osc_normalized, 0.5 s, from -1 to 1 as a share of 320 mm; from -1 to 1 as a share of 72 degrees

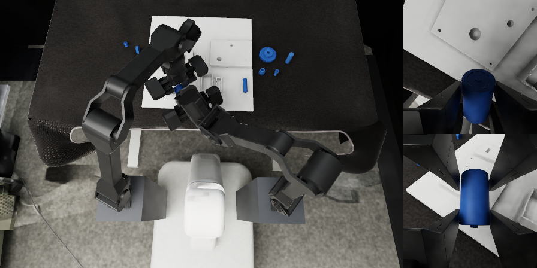R 305 54 67, 67 42 -61, 53 -85 0, 30. L 339 74 79, 0 1 -100, 53 -85 -1, 34. Camera -46 -7 838, 29 1 -96, 1 -100 0

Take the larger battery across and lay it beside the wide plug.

[0.001, 0.000, 0.000, 0.000, 0.000, -0.001, -0.04, 0.001, 0.004, 0.003, 0.003, -0.004, 0.000, 0.44]
